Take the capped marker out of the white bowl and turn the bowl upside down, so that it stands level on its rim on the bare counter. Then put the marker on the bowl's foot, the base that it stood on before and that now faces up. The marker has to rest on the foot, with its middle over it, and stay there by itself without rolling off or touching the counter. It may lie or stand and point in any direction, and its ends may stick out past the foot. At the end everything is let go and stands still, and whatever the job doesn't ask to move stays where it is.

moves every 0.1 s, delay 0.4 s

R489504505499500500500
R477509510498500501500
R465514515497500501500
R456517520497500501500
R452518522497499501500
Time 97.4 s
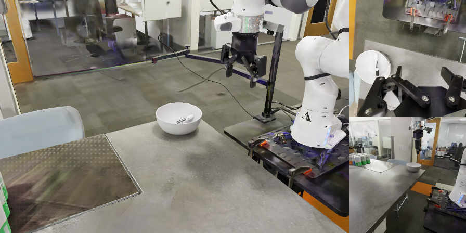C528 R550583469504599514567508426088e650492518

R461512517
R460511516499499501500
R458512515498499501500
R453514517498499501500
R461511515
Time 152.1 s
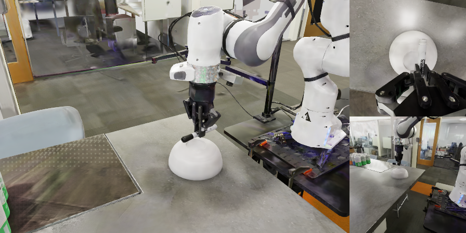C528 R518612443500600502562502422015e612493494

R493513494
R494509494
R494507494
R494506494
R494506494
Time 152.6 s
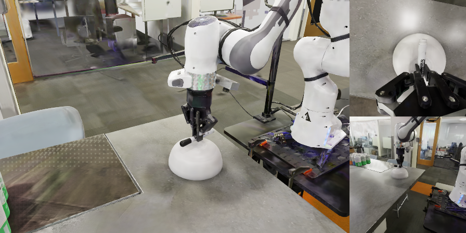C528 R517619446500600503563502422015e610494492

R494506494
R495505495
R497504496498500500519
R498502497499500500519
R498500498499500500519
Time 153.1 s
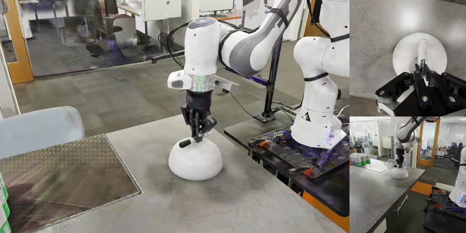C528 R517619446500600503563502422015e609495492

R499499499500500500510
R499498499
R499498499
hold
hold
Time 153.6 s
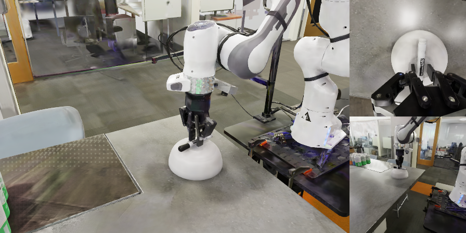C528 R516621445500600501563501423033e608495491

hold
hold
hold
hold
R501493501500501499506
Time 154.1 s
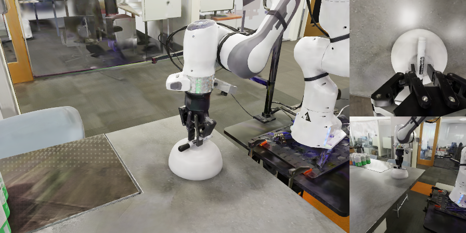C528 R515620444499600501563501423033e608495491

R501485501500501499506
R501470501500501499521
R502456502500501500516
R504445503500501500533
R505438504500501500523
R506443505501501500532
R506450506501501501526
R505469507502501501517
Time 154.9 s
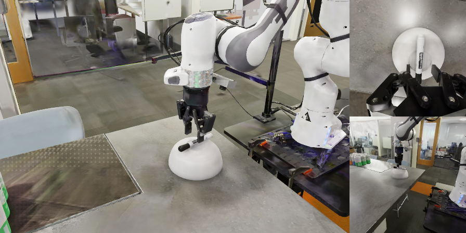C528 R514612443500600500563500423056e610494493

R505484507503501501507
R504494507503501500500
R504498507503501500500
R503498506
R503498506
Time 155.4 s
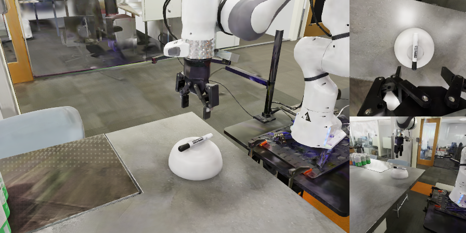C528 R515597443500600498564499423088e615492497

R503498505
R502497503
R502497502
R502498501
R502499500
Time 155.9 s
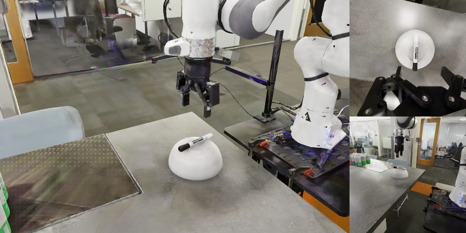C528 R515596444500600500563500423088e616492498

hold
hold
R501501501
R501501501
hold
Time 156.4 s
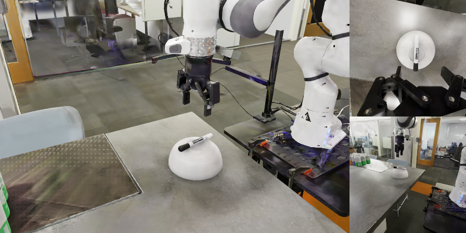C528 R515595444500600501563501422088e616492498

hold
hold
hold
hold
hold
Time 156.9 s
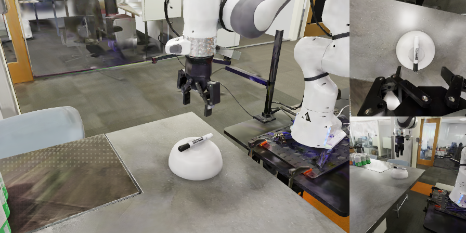C528 R516595444500600501563501422088e617492498

hold
hold
hold
hold
hold
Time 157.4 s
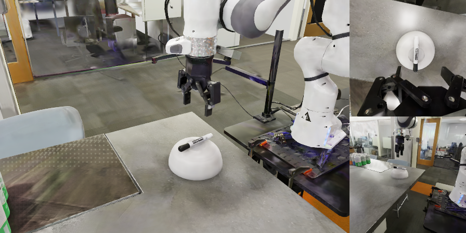C528 R516595445500600501563501422088e617492498

hold
hold
hold
hold
hold
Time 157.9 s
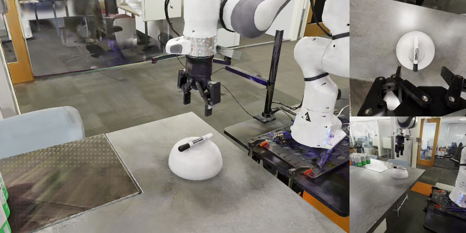C528 R516595445500600501563501422088e617492498

done
